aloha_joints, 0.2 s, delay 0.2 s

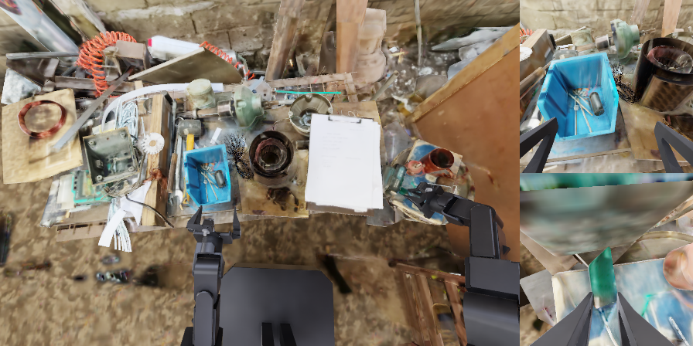R joints -48 39 34 -27 7 62 -6, 538 -435 39, 44 40 -81, 80 -59 15, 23. L joints -3 -5 1 114 5 1 -43, 437 228 173, 93 0 -37, 0 -100 0, 99. Camera 374 99 885, 25 1 -97, 4 -100 0
[-0.049, -0.094, 0.022, 1.983, 0.093, 0.014, -0.743, 0.99, -0.846, 0.677, 0.585, -0.475, 0.126, 1.077, -0.103, 0.23]

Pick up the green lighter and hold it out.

[-0.049, -0.094, 0.022, 1.983, 0.093, 0.014, -0.743, 0.99, -0.809, 0.747, 0.493, -0.617, 0.003, 1.162, 0.073, 0.00]
